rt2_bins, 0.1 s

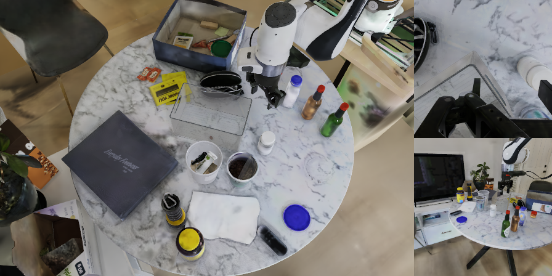R 628 3 195, -3 2 -100, 6 100 1, 71. Camera 1135 309 1049, -30 -34 -89, -74 67 0

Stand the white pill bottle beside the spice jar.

0 131 143 121 128 128 135 51
